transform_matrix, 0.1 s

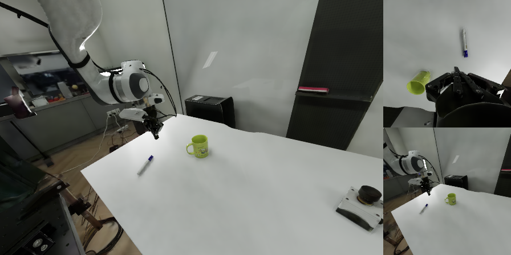R 545 291 150, 1 -1 -100, -15 99 -1, 1. Camera 238 -251 508, 63 60 -49, 62 -77 -14
matrix: -0.989 -0.147 0.010 0.545 -0.147 0.989 -0.010 0.291 -0.009 -0.011 -1.000 0.150; gripper: 0.001

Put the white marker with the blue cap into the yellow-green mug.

matrix: -0.989 -0.147 0.009 0.545 -0.147 0.989 -0.008 0.291 -0.007 -0.009 -1.000 0.150; gripper: 0.041
